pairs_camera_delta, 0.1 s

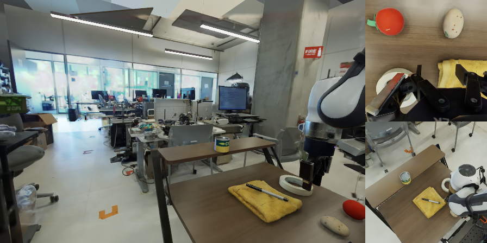R 432 214 502, -3 99 16, -88 5 -46, 64. Camera 368, 3 -98 -17

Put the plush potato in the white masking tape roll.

position x=+3 y=-3 z=-58 rotation rx=+0.5 ry=+0.4 rz=+0.1 grip=+1
